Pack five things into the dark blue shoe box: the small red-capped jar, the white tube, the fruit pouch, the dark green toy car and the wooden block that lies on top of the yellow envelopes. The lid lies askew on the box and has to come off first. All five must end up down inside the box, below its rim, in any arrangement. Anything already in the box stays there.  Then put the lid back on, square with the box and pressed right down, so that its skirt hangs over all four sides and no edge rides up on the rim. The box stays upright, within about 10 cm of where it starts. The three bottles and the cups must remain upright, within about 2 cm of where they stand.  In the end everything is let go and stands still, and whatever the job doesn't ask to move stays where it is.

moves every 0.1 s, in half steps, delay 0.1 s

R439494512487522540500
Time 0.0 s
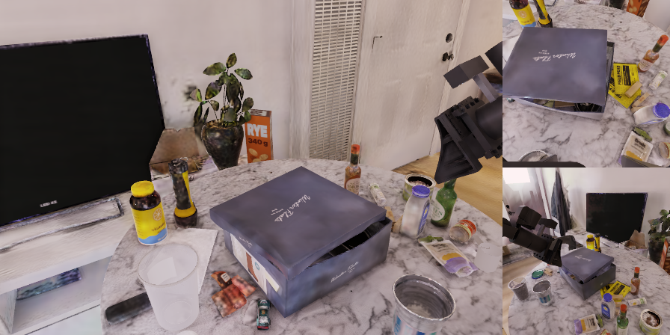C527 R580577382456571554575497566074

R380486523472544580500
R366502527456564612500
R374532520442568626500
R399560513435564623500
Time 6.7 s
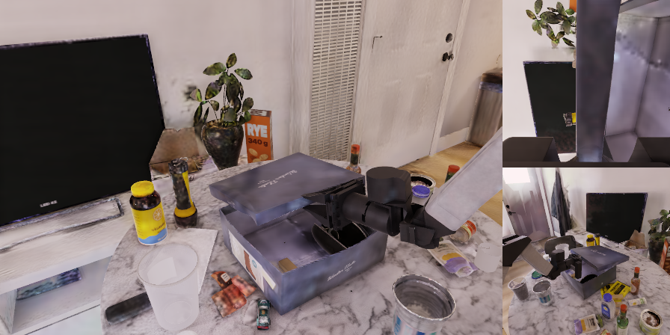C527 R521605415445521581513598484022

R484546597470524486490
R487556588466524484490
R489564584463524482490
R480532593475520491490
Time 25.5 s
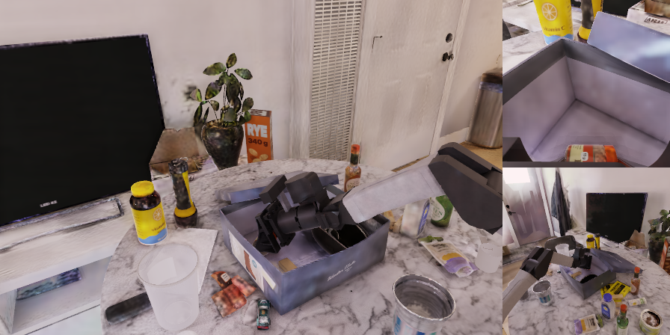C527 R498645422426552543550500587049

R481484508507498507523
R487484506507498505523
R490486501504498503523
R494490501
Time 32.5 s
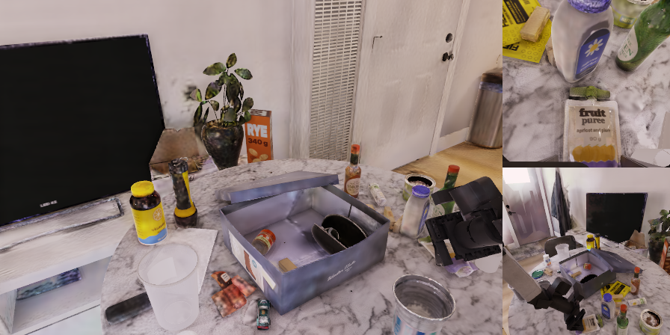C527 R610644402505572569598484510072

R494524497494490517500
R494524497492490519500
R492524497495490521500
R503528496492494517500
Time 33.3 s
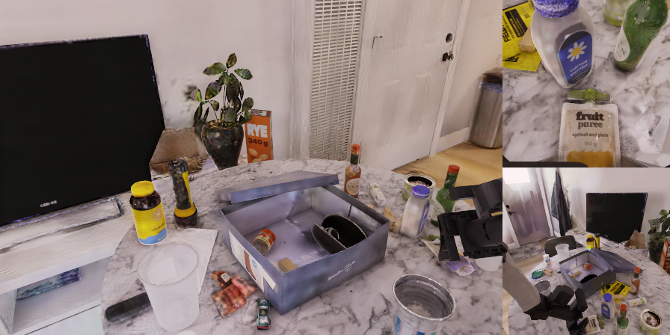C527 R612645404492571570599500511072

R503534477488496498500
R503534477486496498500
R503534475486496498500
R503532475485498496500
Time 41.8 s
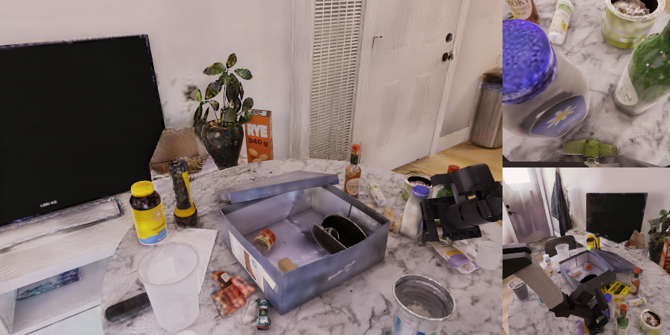C527 R611648423492572569599501510072

R502502502501498492500
R502502502501498492500
R504496498499498492500
R507492493497498492500
R505482495499498494500
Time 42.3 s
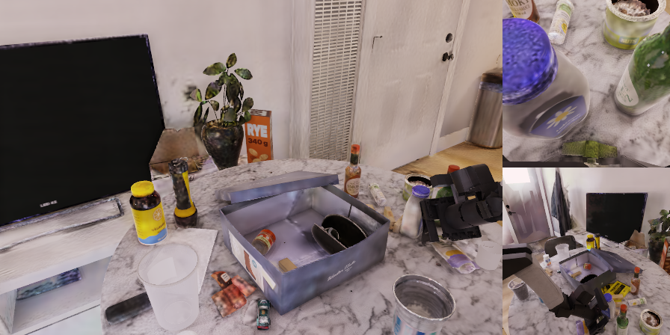C527 R611648424492571570599501510072

R504474498
R504474498
R504474498
R502470514508500497500
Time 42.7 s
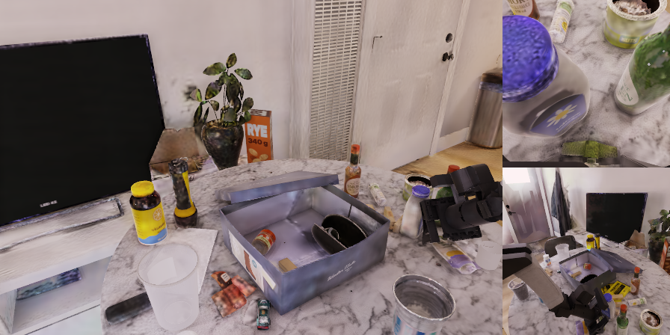C527 R612648423492572569599500511072

R498468529514500498500
R498474531516500498500
R498482531516500500500
R498492529512502498500
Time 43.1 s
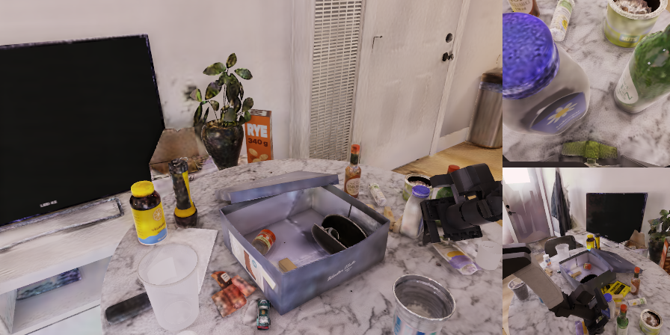C527 R612648423492572569599499511072

R499502524510502499500
R501502520508502499500
R501500520508502499500
R500498518508502497500
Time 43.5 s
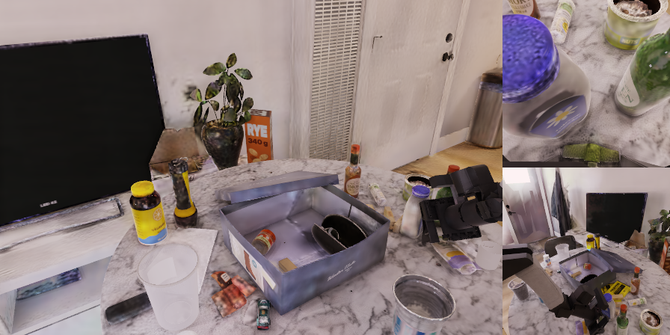C527 R612649424492571570599500512072

R500498518508502499500
R500498518508502499500
R500498518508502499500
R500498516506502499500
R500498514506500499500
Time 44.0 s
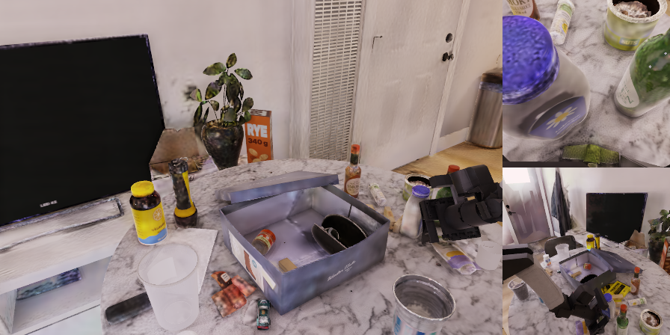C527 R612649424493571570599499511072

R500498514
R500498512
R498498512
R497498510
R497498510
R498498512
R498498512
R498498512
R498498512
R497498510
R499498506504506499500
R498498502502512500500
R502498502502512500486
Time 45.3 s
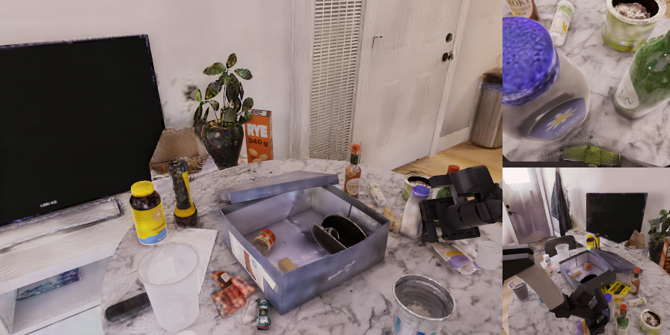C527 R612649424493570571599499511072

R502498502502510500486
R502500502500508500460
R502500502500506500460
R502500502500506500460
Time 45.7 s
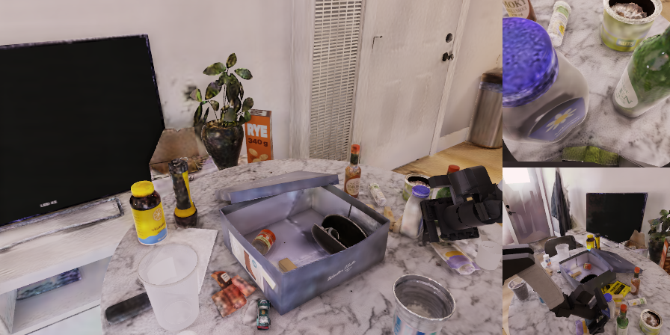C527 R612649424495570571600498508064

R502500502500506500460
R502498504500504500460
R500500502
hold
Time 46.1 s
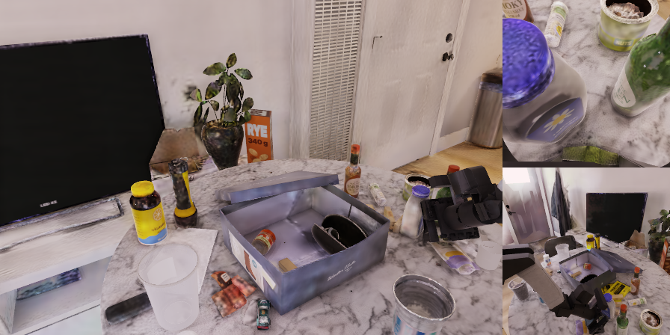C527 R612649425496570571600498507063

hold
R501494494498502498490
R502488486496504499490
R497478478494504497490
R492468471494504497490
R485456464494502497490
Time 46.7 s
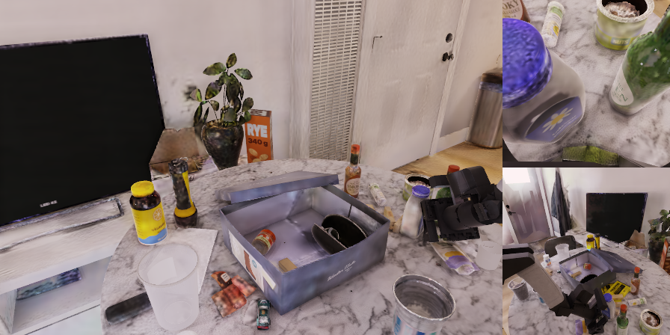C527 R612649424499571571600498504063

R475446463
R465428476504496503490
R458418487511494507490
R467432496511494507490
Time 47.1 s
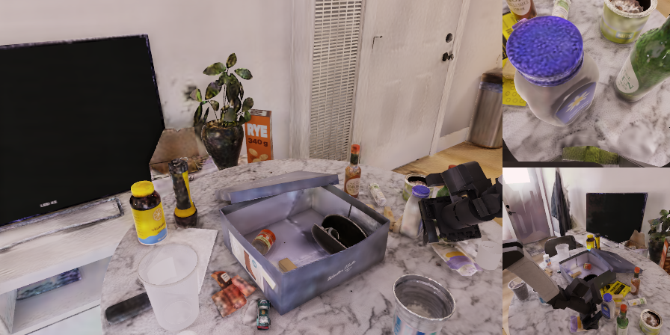C527 R608644419500573568600496504063

R482450498509496507490
R494468499507498505490
R496474499504498503490
R496472501504498503490
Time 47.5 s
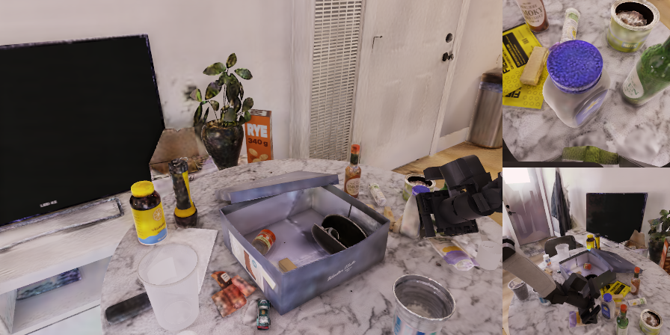C527 R606640418499572570600497505063

R494472501506498503490
R494472503506498503490
R494478503504498503490
R494490503
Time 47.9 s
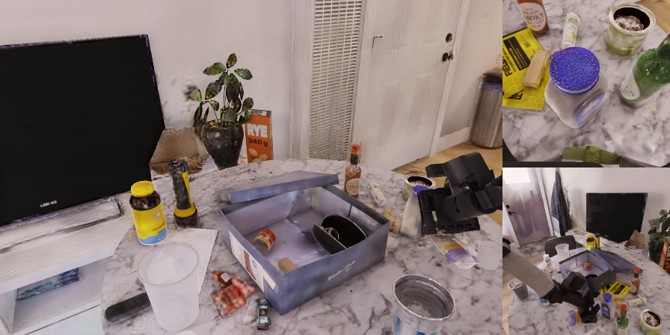C527 R606638418499570571600497505063

R496500499
R496502499
R496502499
R496502499
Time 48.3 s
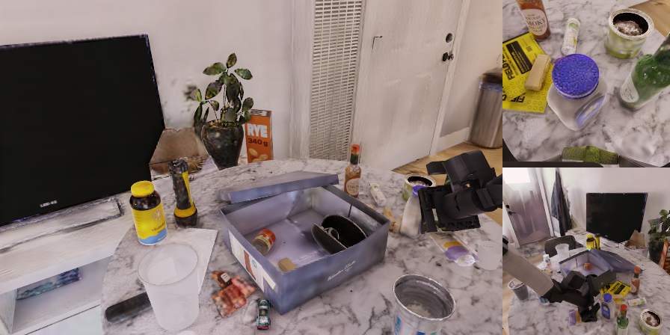C527 R606637419498570572600497505063

hold
hold
R501486458487500494490
R501470415472502485490
R476430410474498485490
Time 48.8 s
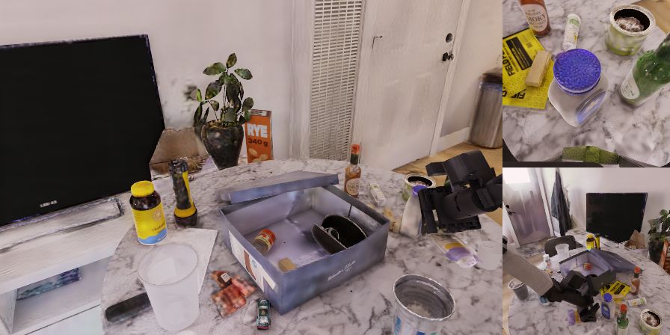C527 R605636416498572569600497506063

R456400427480496484490
R427390477486494488490
R406386518493492491490
R389406550497490492490
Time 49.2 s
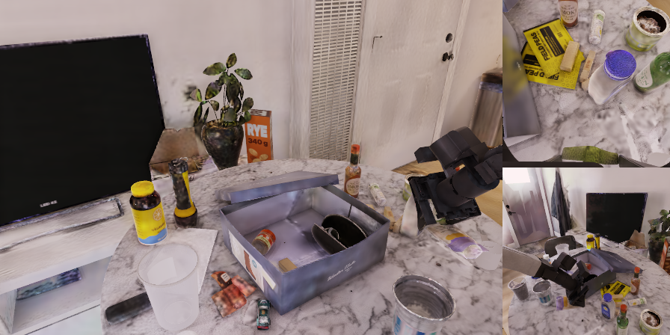C527 R593620407495578563599494514063

R383440565495490491490
R380484570493490491490
R378504572495488493490
R372514575504488498490
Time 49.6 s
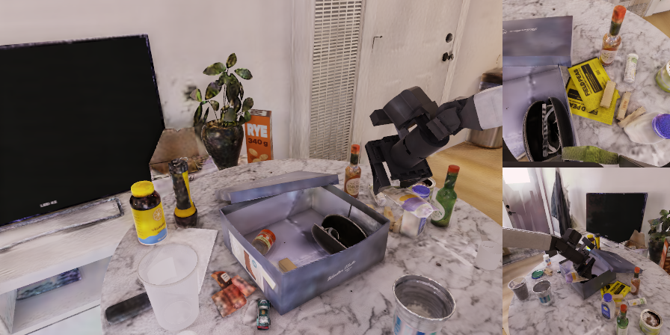C527 R569606419488575564597496523063

R363516580510488503490
R358528573515488506490
R357542567517490508490
R365562549517492508490
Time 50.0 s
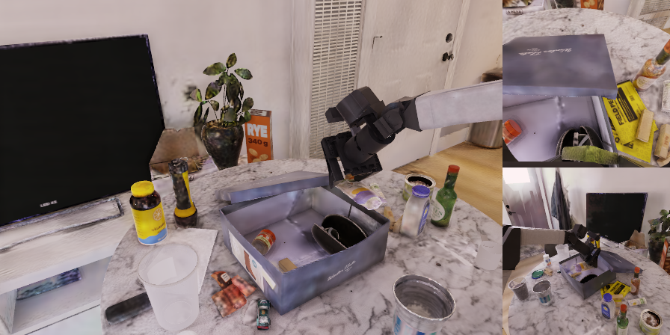C527 R546608429480572566595498531063

R368570541519494510490
R386576527519494510490
R400576521517496510490
R426572518515498510490
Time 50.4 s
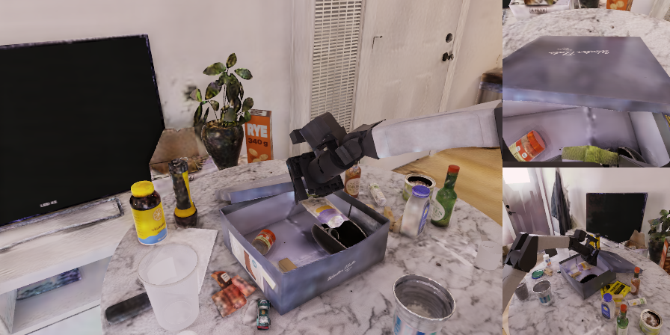C527 R525622430473569567592499539063

R440568520515500508490
R463558525513504508490
R477554529511506507490
R486552530511506507490
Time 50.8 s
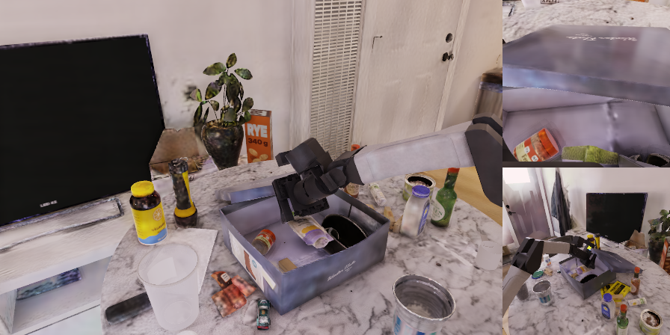C527 R519631429471568567591499541063

R492554531511506505490
R499562526508506501490
R509576521504506498490
R510568519501506496490
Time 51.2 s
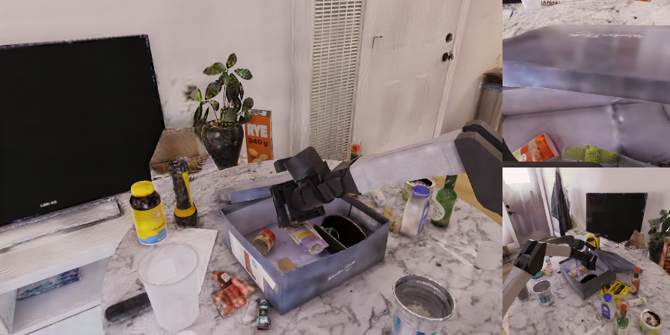C527 R518635430469566569591500541063

R512556517501506496490
R510540517504506498490
R508528519506506499490
R508526519506506499490
